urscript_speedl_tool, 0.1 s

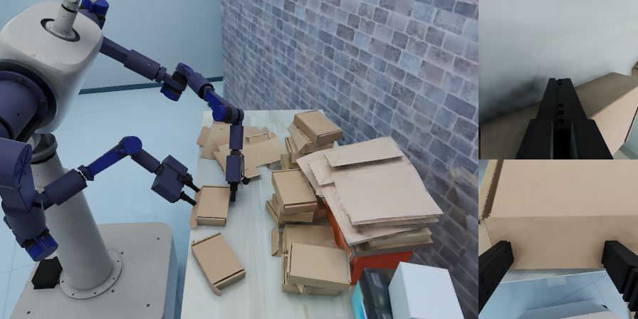R -156 837 864, 70 71 -5, -8 0 -100, 57. L -20 838 855, -5 82 -57, -8 -58 -81, 0. Camera 867, 0 62 79, 100 0 0

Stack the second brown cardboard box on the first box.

speedl(in_tool([0.003, -0.001, 0.017, 0.00, 0.00, 0.00]), a=5) # right
rq_move(76) # right
speedl(in_tool([0.000, 0.000, 0.000, -0.02, -0.02, 0.00]), a=5) # left
rq_move(255) # left
